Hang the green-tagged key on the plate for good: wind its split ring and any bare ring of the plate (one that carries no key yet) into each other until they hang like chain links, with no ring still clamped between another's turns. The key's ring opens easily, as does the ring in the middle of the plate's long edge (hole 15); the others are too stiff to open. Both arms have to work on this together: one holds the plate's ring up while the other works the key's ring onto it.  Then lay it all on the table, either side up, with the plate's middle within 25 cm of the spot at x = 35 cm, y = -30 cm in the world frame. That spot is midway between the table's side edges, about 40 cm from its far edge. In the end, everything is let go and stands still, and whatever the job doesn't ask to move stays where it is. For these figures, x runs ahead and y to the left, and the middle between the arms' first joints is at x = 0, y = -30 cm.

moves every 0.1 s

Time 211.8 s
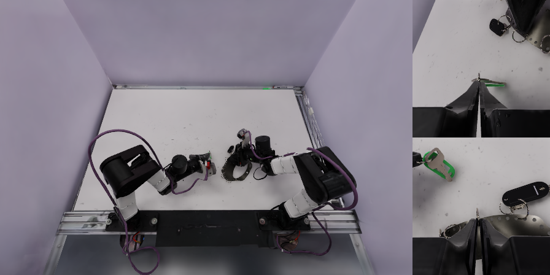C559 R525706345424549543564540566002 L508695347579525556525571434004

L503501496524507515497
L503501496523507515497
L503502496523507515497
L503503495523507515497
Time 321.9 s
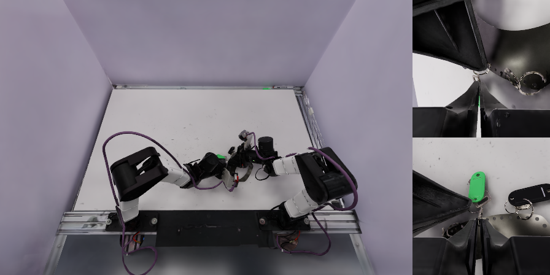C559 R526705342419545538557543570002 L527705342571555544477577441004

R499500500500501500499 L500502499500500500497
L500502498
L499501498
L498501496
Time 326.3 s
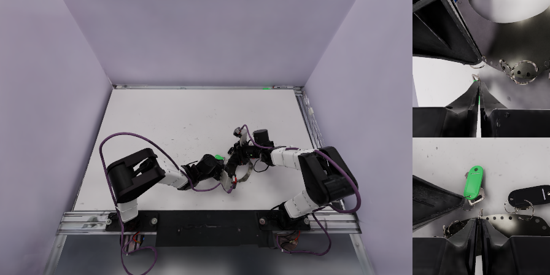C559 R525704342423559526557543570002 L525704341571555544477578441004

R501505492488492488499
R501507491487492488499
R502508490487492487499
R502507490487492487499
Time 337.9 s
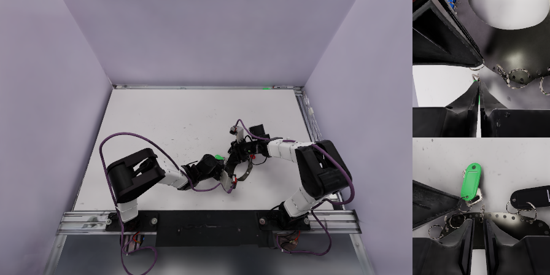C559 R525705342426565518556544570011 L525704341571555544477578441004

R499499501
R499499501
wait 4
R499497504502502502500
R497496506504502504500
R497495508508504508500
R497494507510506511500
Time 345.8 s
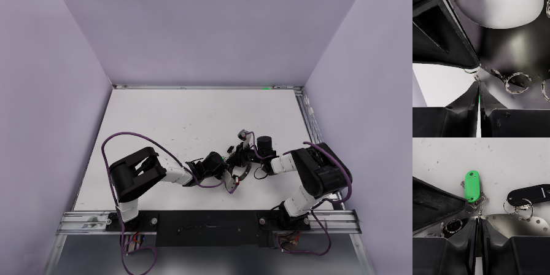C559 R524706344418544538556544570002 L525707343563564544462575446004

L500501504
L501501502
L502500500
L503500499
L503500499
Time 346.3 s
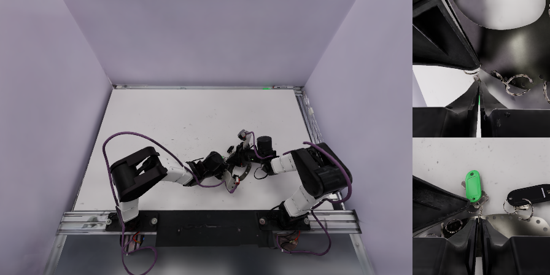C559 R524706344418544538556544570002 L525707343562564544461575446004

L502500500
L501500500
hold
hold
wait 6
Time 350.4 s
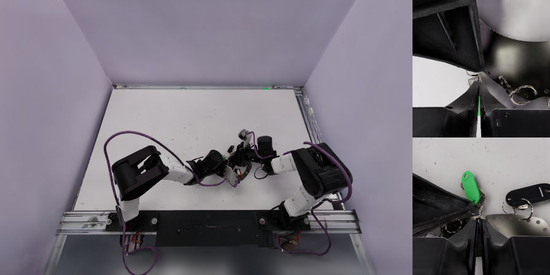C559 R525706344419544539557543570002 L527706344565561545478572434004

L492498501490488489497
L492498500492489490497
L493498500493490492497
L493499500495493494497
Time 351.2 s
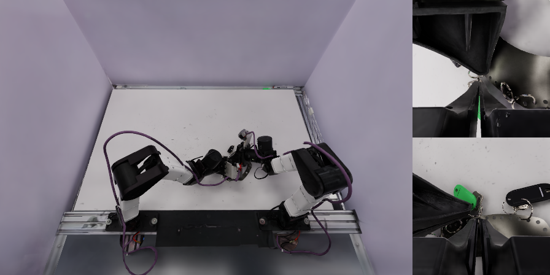C559 R525706344419544539557543570002 L528705344568558545495565424004

L495502499501497501497
L494502500501497501497
L493503500501497501497
L493504500501497502497
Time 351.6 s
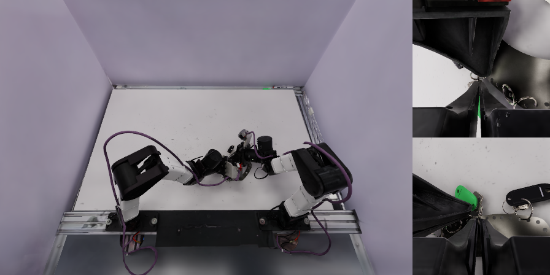C559 R525706344419544539557543570002 L529704344569557546497565424004

L492505500501497502497
L491506499500497503497
L491506499500497503497
L492507498499498503497
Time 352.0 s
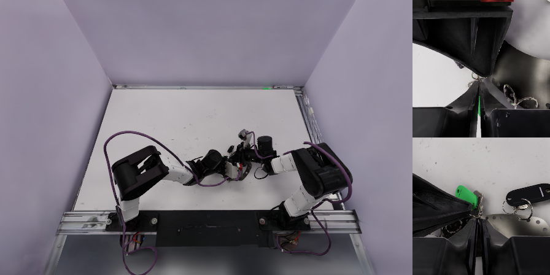C559 R525706344419544539557543570002 L528704345568556547497566425004

L493506498499499503497
L494504499
L495503500
L496502500
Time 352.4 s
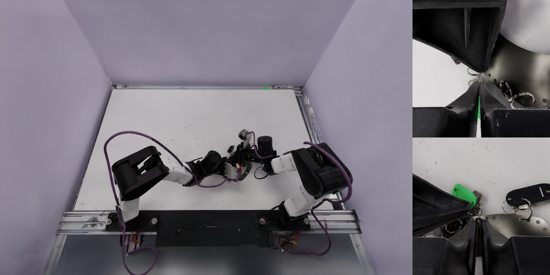C559 R525706344419544539557543570002 L527706344566558547497566425004

hold
hold
hold
hold
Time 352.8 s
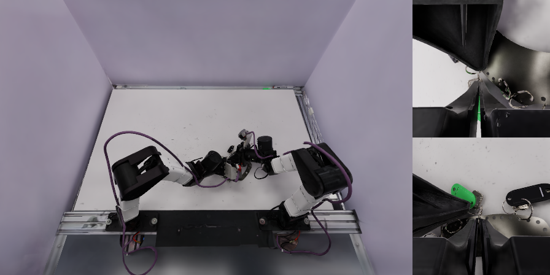C559 R525706344419544539557543570002 L527706344566559547496565424004

hold
hold
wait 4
L501498500
L502498500
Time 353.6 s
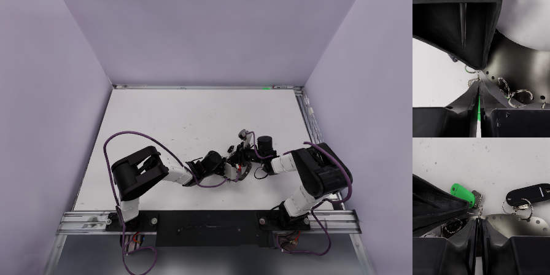C559 R525706344419544539557543570002 L526706344566559547496565424004

L502498501
L503498502
L504498503
L505498503
L505498502
L505498502
L505498503
L505498503
L505498502
L505498502
L505498502
L503499502
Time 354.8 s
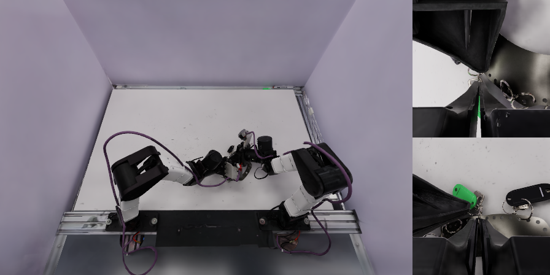C559 R525706344419544539557543570002 L527705344566559547496565424004

L502501501
L501502501
L500502501
L500503501
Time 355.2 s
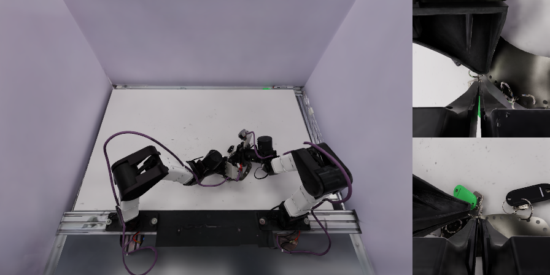C559 R525706344419544539557543570002 L528705344566558547496565424004

L500502501
hold
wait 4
L499502501
L498502501500499500497
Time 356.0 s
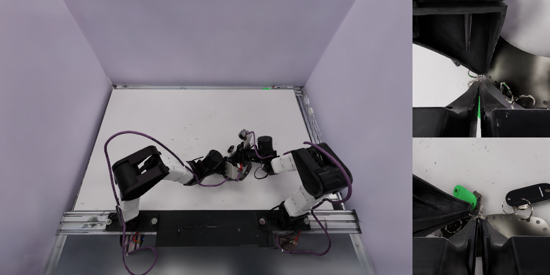C559 R525706344419544539557543570002 L528705344567558547496565424004

L497503500500498501497
L496504500
L495504500
L496504500
L496504500
L496504499
L496504499
L496504499
L496504499
L496503499
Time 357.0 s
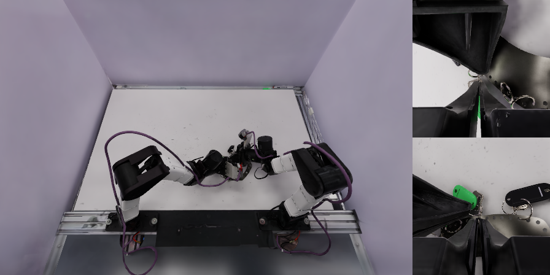C559 R525706344419544539557543570002 L528705345566558547496566425004

L496503499
L497503499
L497503499
L498503498
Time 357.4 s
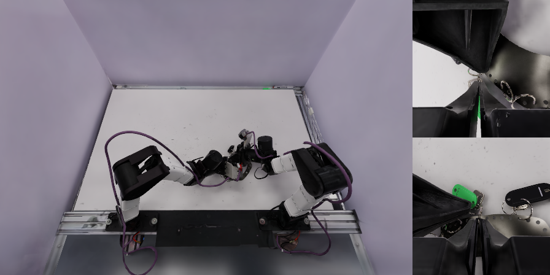C559 R525706344419544539557543570002 L527706345566558548497566425004

L498502498
L499502498
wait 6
R499500498500499500499
R499499497499498501499
R498498496
R497498496499497502499
R497498496499497502499 L501499499
R497498496499497502499 L501498500500501499497
R497498496500497502499 L502497501
R497498496499497502499 L503495501501500498497
R497498496499497502499 L503494502
R497498496499497502499 L504493503502500498497
R497498496499497502499 L504492504502500497497
R498498496499497502499 L505491504503499497497
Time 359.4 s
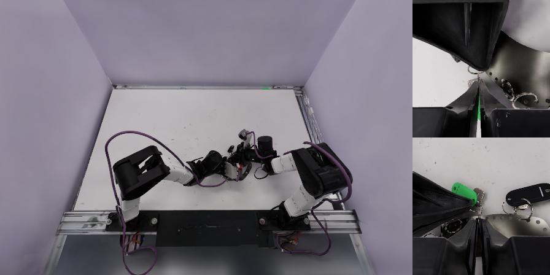C559 R525706344419544539557543570002 L527706345565558549497566425004

R498498496499497502499 L505491504503499497497
R497498497 L505491504503499497497
R497498497 L504491505503499497497
R497498498 L504491506503499497497
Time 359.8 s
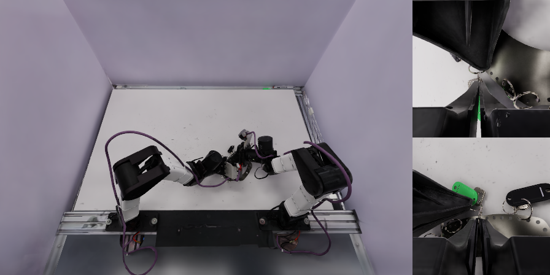C559 R525706344418543538556544570002 L527706345565558549497566425004

R497498498 L504491505503499497497
R497498498 L504491505503499497497
R498498498 L504491504503500497497
R498498498 L504491505503499497497
R498498498 L504491504503500497497
R498498498 L504492504502500497497
R498499498 L504492504502500497497
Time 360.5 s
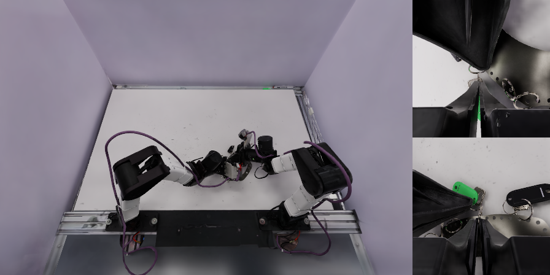C559 R525706344418543538556544571002 L527706345565558549498566425004

R498499498 L505492503502500497497
R498499498 L505492503502500497497
R498499498 L505492503502500497497
R498499498 L505492503502500497497
R498499498 L505492503502500497497
R498499498 L505492503502500497497
R499499498 L505492503502500497497
R498499498 L506491503502500497497
R498499498 L506490504503500496497
R498499498 L507489504503500496497
R498499498 L507488505503500495497
R499499498 L508488504503501495497
R499499498 L507488505503501495497
R499499498 L508488504503501495497
R499499498 L508488504503501496497
R499499498 L508488504503501496497
R499500498 L508488504503501496497
R499500498 L508488504503501496497
R498499498 L508488504503501496497
R499499498 L508488504503501496497
R499500498 L508488504503501496497
R499499498 L508488504503501496497
R499499498 L508488504503501496497
R499500498 L508488504503501496497
R499500498 L508488504503501496497
R499499498 L508488504503501496497
R499500498 L508488504503501496497
R499500498 L508488504503501496497
R499500498 L507490503502501496497
R499500498 L506492502502501497497
R499500498 L505494501501501498497
R499499498 L504496500500502499497
R499499498 L503498499499502500497
R499500498 L502500497
R499500498 L502500497
R499500498 L503500498
R499500498 L503499498
R499500498 L503499498
L503499498
L503500498
L502499498
R499500498 L503499498
L503499498
L503499498
L503500498
L503500498
L503499498
L503499498
L503499498
L503499498
L503499498
L503500497
R499500499500500500499 L503500497499503501497
L503500496498503501497
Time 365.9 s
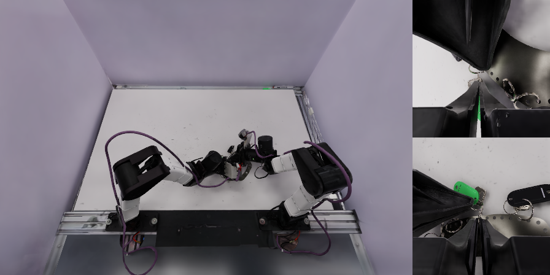C559 R525705344418543537555544571002 L526706345565558550498566425004

R500500500 L502501497498503501497
L503501496498503501497
L503501496498503501497
L503501496498503501497
L503501496498503501497
L503501496498503501497
L503501496498503501497
L503501496498503501497
L503501496498503501497
L503501496498503501497
L502501497498503501497
L502501497498503501497
L503501496498503501497
L503501496498503501497
L503501496498503501497
L503500497498503501497
L503501497498503501497
L503500496498503501497
L503500496498503501497
L503500496498503501497
L502501496498503501497
L502502495498503502497
L501503495497503502497
L501504494497503502497
L501504495497503502497
L501504494497503502497
L501504494497503502497
L501504494497503502497
L501504495497503502497
L501504495497503502497
L501504495497503502497
L501504495497503502497
L501504495498503502497
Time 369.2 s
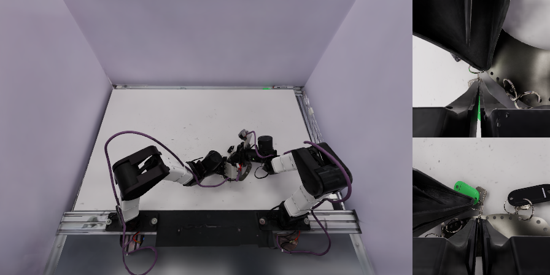C559 R525706343417543537555545571002 L526706345565559549497566425004

L501504495498503501497
L501504495498503501497
L501504496498503501497
L501504495498503501497
L501503495498503501497
L501504495498502501497
L501504495498502501497
L501504496498502501497
L500503497
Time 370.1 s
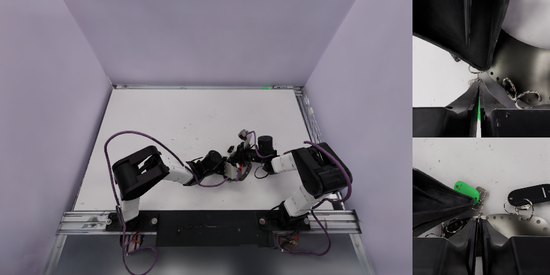C559 R525706343417543536555545571002 L526706345565559548497565424004

L500503498
L500504497
L500503497
L500503497
L500503498
L500503498
L500503498
L500503498
L500503498
L499503498
L499502497
L498501497
L498500497500501500497
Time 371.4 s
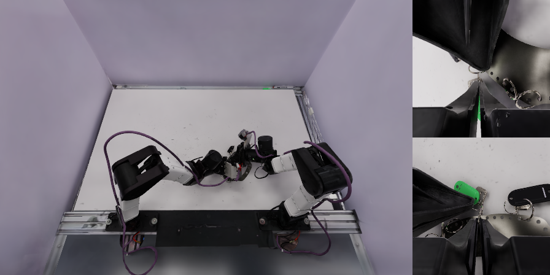C559 R525706343417543536554545571002 L526706345565559547496565424004

L497500497
L496499497
L496499497
L496499497
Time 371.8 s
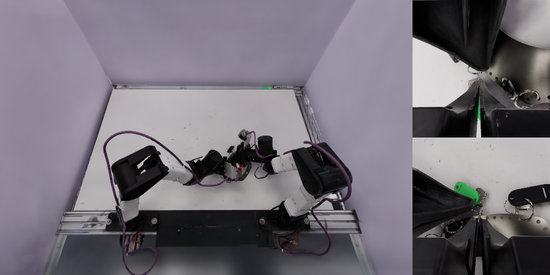C559 R525706343417543536554545571002 L526706344565560547495565424004

L496499498
L496499498
L497499499
R502501502 L497500500
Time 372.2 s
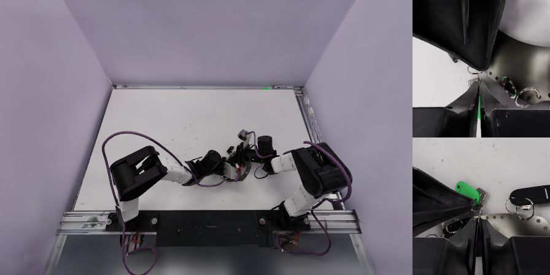C559 R524705343416542535553545572002 L526706344565560546495564424004

R502501503501503499499
R502501503501503499499
R503501503501503498499
R503501503501502498499
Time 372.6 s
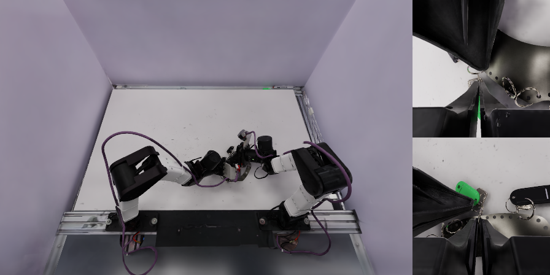C559 R524705343416542535553546571002 L526706344566559546495565424004

R503501503501502498499
R502501503501502498499
R502501503501502498499
R503501503
R503501503
R503501502
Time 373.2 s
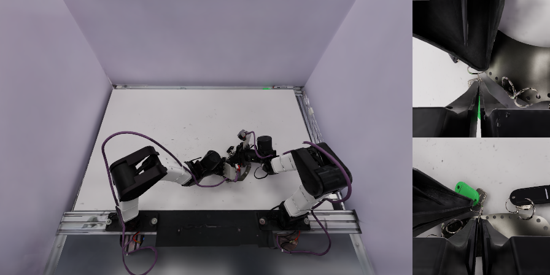C559 R524705343417543535554545571002 L526706344566559546495565424004

R503501502
R503501502
R502501501
R502502501
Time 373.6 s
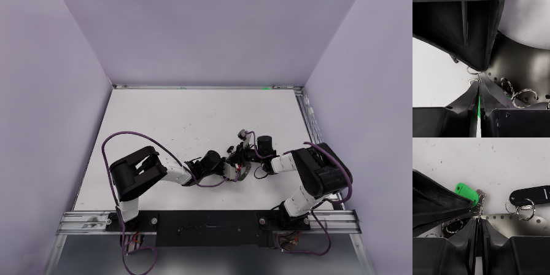C559 R524705343417543536554545571002 L526706344566559547496565424004

R502502500 L499502500
R502502500 L499502500
R502502500 L499502500
R502502500 L499501500
R501502500 L499502500
R501502500 L499502500
R501502499 L498502500
R501502500 L499502500
R501501499
R500501498500499501499
R499500497
R499500496
R498499496499498502499
R498498496499498502499
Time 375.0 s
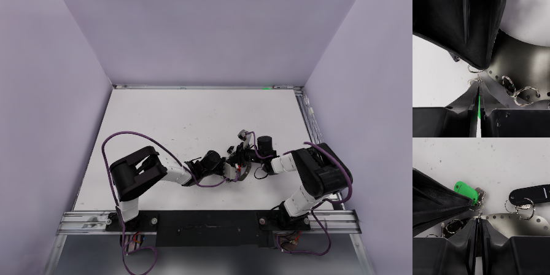C559 R524705343417543536554545571002 L526706344566559547496565424004

R498498497500498502499
R497498496500497502499
R497498496500497502499
R497498496499497502499
R497498497
R498499497
R498499498
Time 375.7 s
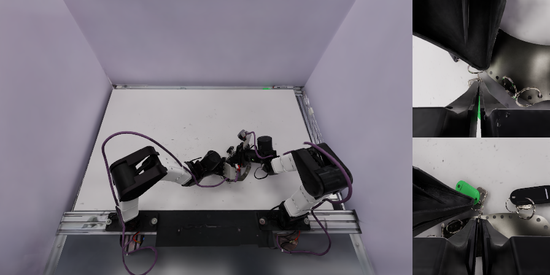C559 R524705342417542536553545571002 L525706344565559547496565424004

R498499498
R498499499
R499499499
hold
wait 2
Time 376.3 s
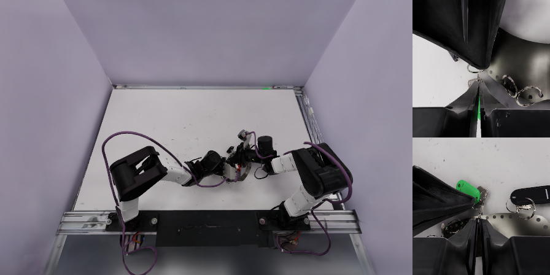C559 R524705342416542535553546572002 L525706344565560547495565424004

hold
L501498500
L501498500
L502498500
L502498500
L502498499
L503498499
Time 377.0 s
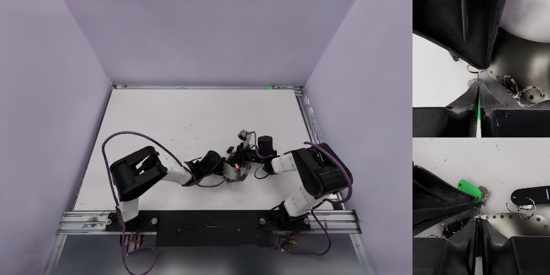C559 R524705342416542534552546572002 L525706344565560547495565424004

L503499498499501499497
L503499498
L503499498
L503498498
L503499498
L503499498
L503499498
L503499499
L503499499
L503499499
L502499499
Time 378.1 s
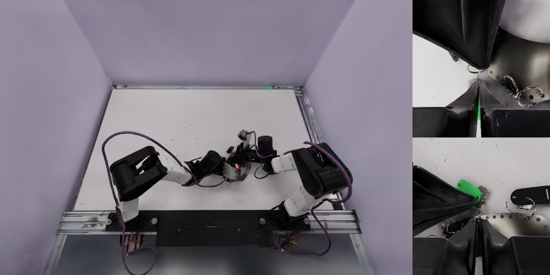C559 R524705342416542534552546572002 L525706344565560547495565424004

L502499499
L502499499
L502498499
L502499499
L502499499
L502498499
L502499499
R500501502 L502499499
R500502503 L502499499
R499503504 L502499499
R499503505 L502499499
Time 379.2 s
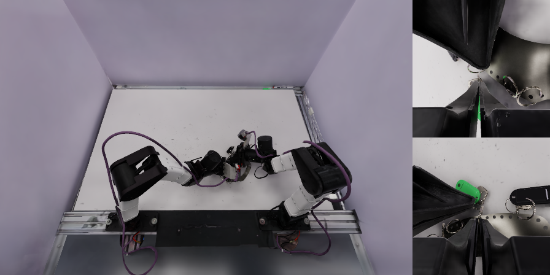C559 R524705343416542534552547571002 L525706344565560546495564423004

R499503506 L502499499
R499502505 L499501501
R499502503 L497503501
R500502501 L493506504502497503497
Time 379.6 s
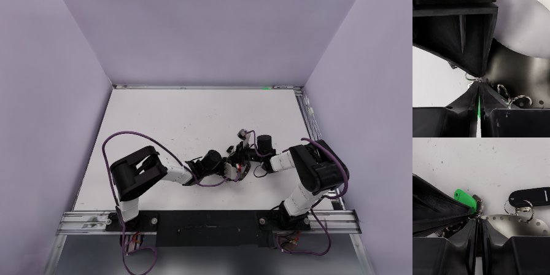C559 R524706344415541534552547572002 L527705343568559544495563423004

R500502501 L493506504502497503497
R501502501 L493507504502497503497
R501502501 L493507504502497503497
R501502501 L493507504502497503497
R501502501 L493507504502497503497
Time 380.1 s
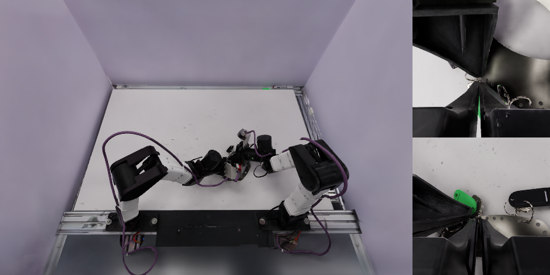C559 R524706344415541534551546572002 L527705343568559544495564423004

L493507504501497503497
L493506503501497503497
L493506502501498503497
R501502499 L493506502501498503497
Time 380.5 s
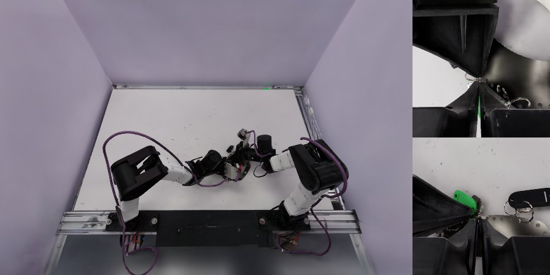C559 R524706344416541535552546572002 L527705344567558545496564423004

R501502499 L493506502501498503497
R501502499 L493506501501498503497
R500502498 L493506501500498503497
R500502498 L493506500500499503497
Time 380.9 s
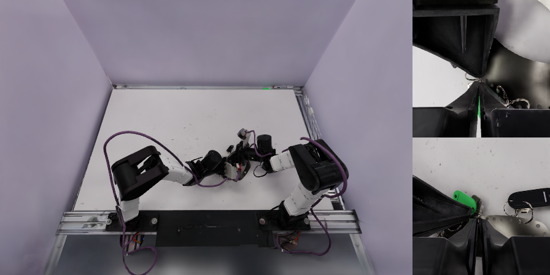C559 R524706345416541535552545572002 L527705344567558546496565424004

R501502498 L493506500500499503497
R500502498 L493506500500499503497
R500502498 L493506500500499503497
R500501498 L494506500499499503497
